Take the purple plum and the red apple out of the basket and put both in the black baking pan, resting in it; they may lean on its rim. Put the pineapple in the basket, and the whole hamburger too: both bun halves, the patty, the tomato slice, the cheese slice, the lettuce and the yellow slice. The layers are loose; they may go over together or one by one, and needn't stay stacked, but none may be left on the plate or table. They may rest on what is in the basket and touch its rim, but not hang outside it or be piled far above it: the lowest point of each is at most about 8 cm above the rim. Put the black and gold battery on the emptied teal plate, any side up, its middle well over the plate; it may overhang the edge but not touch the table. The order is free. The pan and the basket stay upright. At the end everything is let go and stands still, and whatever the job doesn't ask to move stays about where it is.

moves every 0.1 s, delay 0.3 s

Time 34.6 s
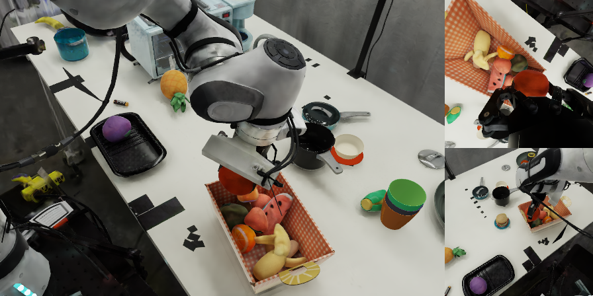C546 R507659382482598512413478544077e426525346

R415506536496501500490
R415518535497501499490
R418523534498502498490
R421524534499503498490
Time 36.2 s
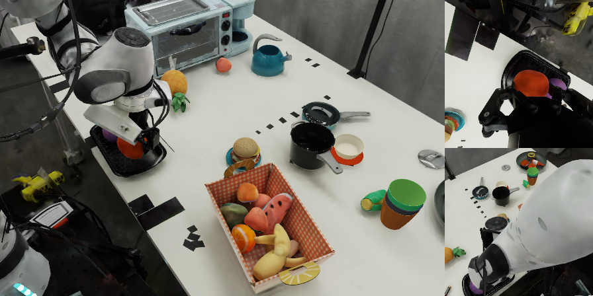C546 R438684424481598509414479546077e414526361

R501496505
R501493505
R501493504
R501493504
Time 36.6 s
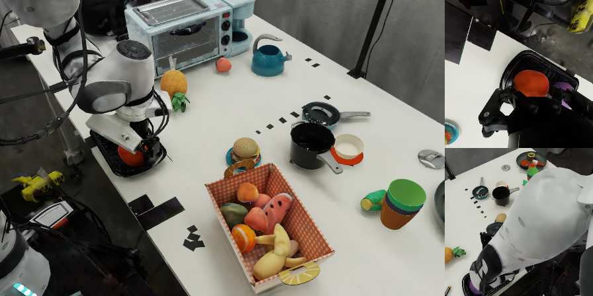C546 R438688425481598509414479547077e418529366

R501494503
R501494501
R501495499
R501496497
R501497497
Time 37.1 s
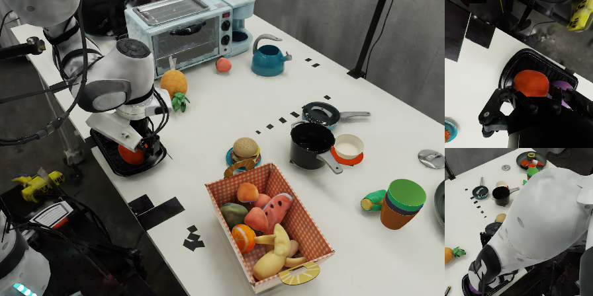C546 R437687426481598510414479546077e418529365

R500498496
R498499496
R498499496
R497499496
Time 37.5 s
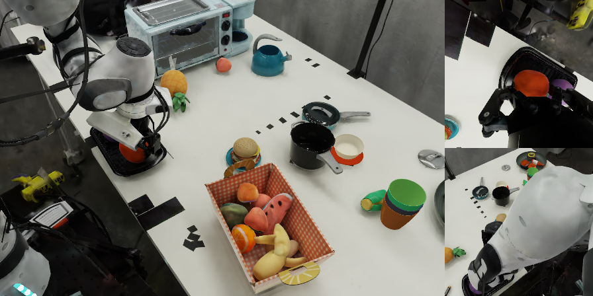C546 R438686427482598511414479546077e418528365

R498499498
hold
hold
hold
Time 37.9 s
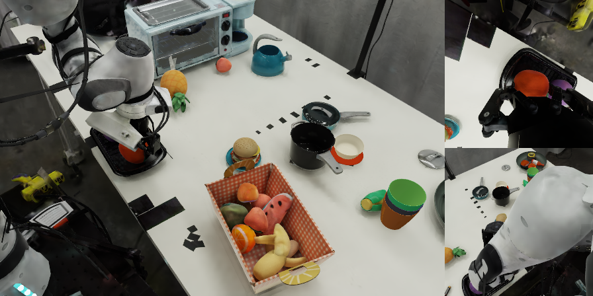C546 R438686426482598510414479546077e417528365

R500500500499500500514
R500501500499500501511
R499500500499500501511
R500500500500500500506
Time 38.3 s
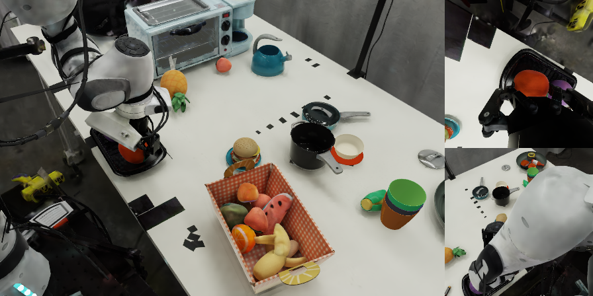C546 R438686426482598510414479546077e417528364

hold
hold
hold
hold
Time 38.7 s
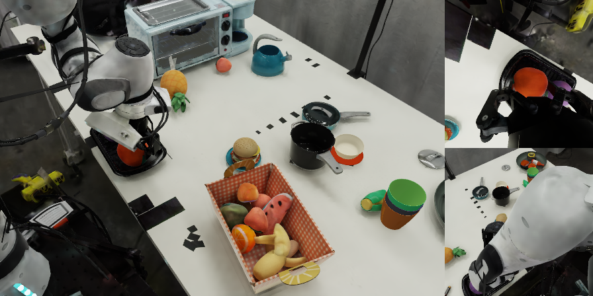C546 R438686426481598510414479546088e417528364

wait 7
R502495500
R503490500
R505477498
R507466495
R508458493
R510454491
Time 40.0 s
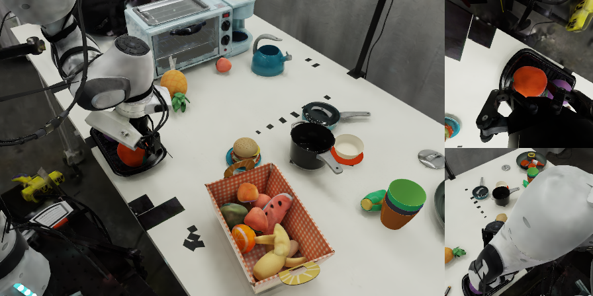C546 R438684426482598511414479546088e415527362

R525461490497499499500
R540470490497498497500
R560484492496497496500
R574495496495497496500
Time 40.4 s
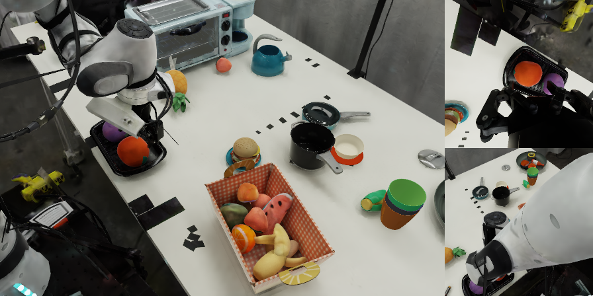C546 R442673426483598511413479545088e411523356

R583503500495496496500
R588510503495496496500
R589515506495495497500
R590517507495494497500
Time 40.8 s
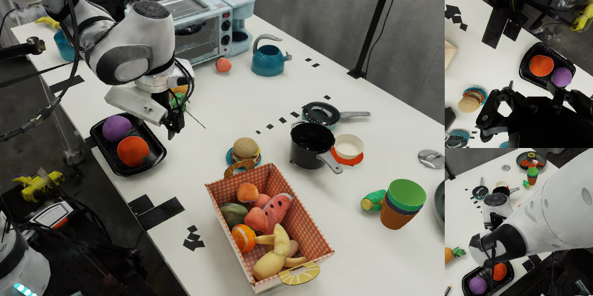C546 R462666423490599508411487543088e413523353

R590518508495494497500
R589518508495494497500
R579517508495494497500
R570517508495494498500
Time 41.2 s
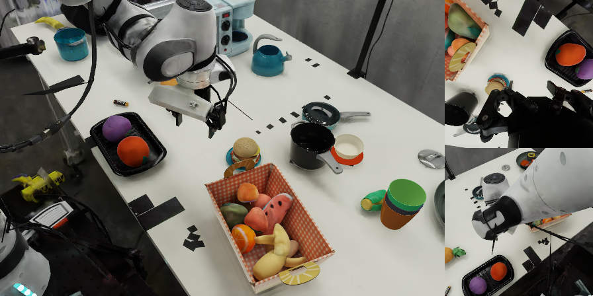C546 R488667424496600505409494540088e423528358

R552515508496495499500
R538514507497496500500
R522513506498497500500
R512511504498497501500
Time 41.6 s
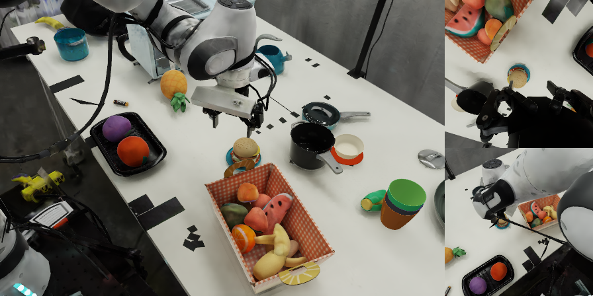C546 R509668425500600502407499537088e433534362

R506510502498498501500
R504509502498498501500
R503509501498498501500
R503509501498498502500
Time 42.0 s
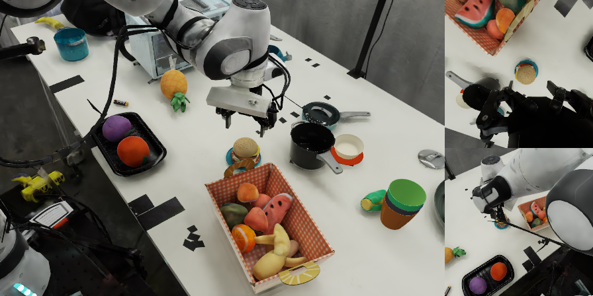C546 R514669426501600502407500536088e436537364

R503508501
R503506502
R502504501
hold
